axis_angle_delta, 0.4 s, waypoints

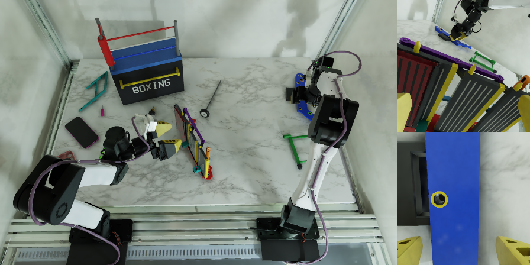R 504 -461 25, 27 -4 -96, -12 -99 1, 62. L 269 68 174, 39 -92 -5, -83 -38 41, 92. Camera -170 -5 946, 50 -1 -87, -1 -100 1

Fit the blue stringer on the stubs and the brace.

right position: -0.5 0.3 -1.1; rotation: 0.32 0.95 -0.02 1.4; gripper: 6.1
left position: 0.0 0.0 0.0; rotation: 0.12 0.99 -0.08 0.1; gripper: 9.3
